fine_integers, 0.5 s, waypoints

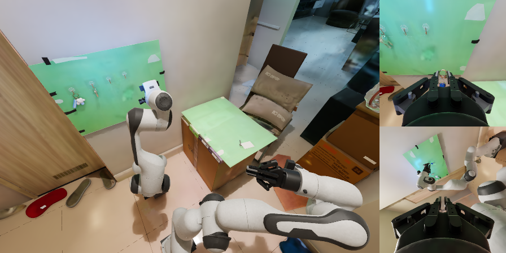R 314 -291 955, -66 75 -6, -31 -34 -89, 11. L 124 331 984, 2 87 -49, 100 -1 2, 22. Camera -40 -421 1512, 35 60 -72, 86 -50 0
31420,-29117,95541,-16943,-2130,9095,1051,12382,33109,98404,-15835,-15794,-9502,2237

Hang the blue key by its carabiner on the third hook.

31402,-29108,95549,-16928,-2138,9109,1063,-575,42977,104156,-13781,-13774,-10887,8
